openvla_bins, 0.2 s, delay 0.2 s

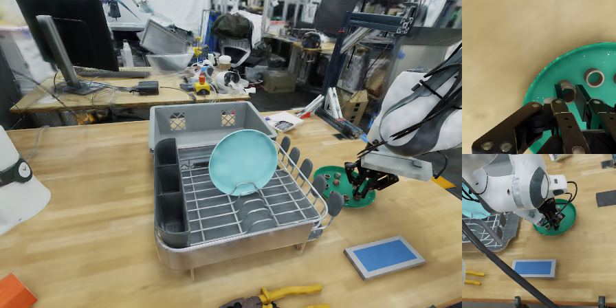R 373 111 648, -5 82 58, -94 -23 24, 18. Camera 480, 5 -81 -58

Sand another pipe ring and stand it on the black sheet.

134 135 101 129 122 124 0
